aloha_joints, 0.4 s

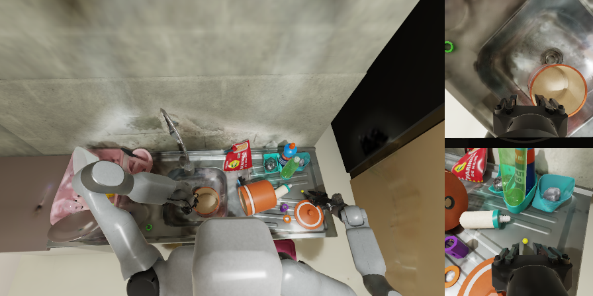R joints 51 -26 -102 96 45 -19 -40, 371 -515 162, 57 30 -77, 47 -88 1, 33. L joints 119 65 -57 -123 145 -18 -31, 301 131 176, -2 -3 -100, 74 -68 0, 42. Camera 31 -9 1378, 47 -3 -88, -4 -100 1
[2.074, 1.137, -0.990, -2.141, 2.539, -0.320, -0.542, 0.47, 0.896, -0.462, -1.788, 1.676, 0.787, -0.325, -0.697, 0.36]

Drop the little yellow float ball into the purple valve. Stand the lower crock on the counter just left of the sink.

[2.140, 1.223, -1.005, -2.084, 2.570, -0.321, -0.525, 0.47, 0.896, -0.462, -1.788, 1.676, 0.786, -0.324, -0.697, 0.36]
